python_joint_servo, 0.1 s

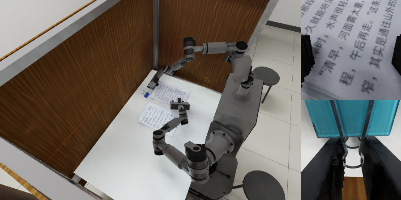R joints 10 97 73 68 113 17 103, 587 -247 18, 46 2 -89, -5 100 0, 15. L joints 19 102 7 -69 -10 39 -76, 292 -190 20, 31 -68 -66, -91 -41 0, 72. Camera 93 682 1207, 28 -53 -80, -89 -46 0
right.servo_j([0.181, 1.698, 1.281, 1.193, 1.977, 0.291, 1.806])
right.gripper.move(0.015)
left.servo_j([0.335, 1.773, 0.125, -1.211, -0.175, 0.672, -1.328])
left.gripper.move(0.072)

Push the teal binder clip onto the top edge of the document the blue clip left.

right.servo_j([0.188, 1.722, 1.259, 1.222, 2.027, 0.310, 1.778])
right.gripper.move(0.000)
left.servo_j([0.328, 1.775, 0.129, -1.211, -0.197, 0.678, -1.322])
